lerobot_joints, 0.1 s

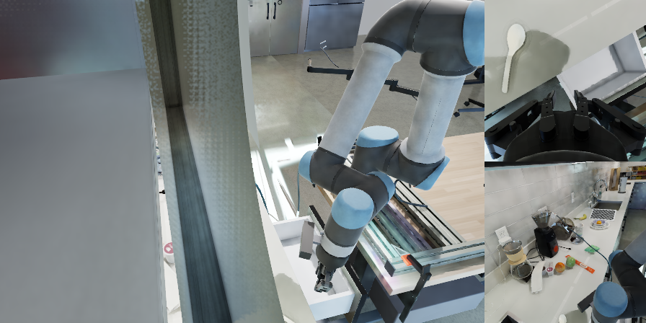R joints -148 -76 130 -145 -97 59, 313 314 33, 6 -11 -99, -46 -89 7, 40. Camera 631 762 774, -19 -79 -58, -97 24 0
{"j1.pos": -148.4, "j2.pos": -75.6, "j3.pos": 130.3, "j4.pos": -144.6, "j5.pos": -97.2, "j6.pos": 58.8, "grip.pos": 47}

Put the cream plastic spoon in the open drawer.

{"j1.pos": -150.2, "j2.pos": -71.5, "j3.pos": 117.1, "j4.pos": -135.4, "j5.pos": -93.0, "j6.pos": 69.3, "grip.pos": 47}
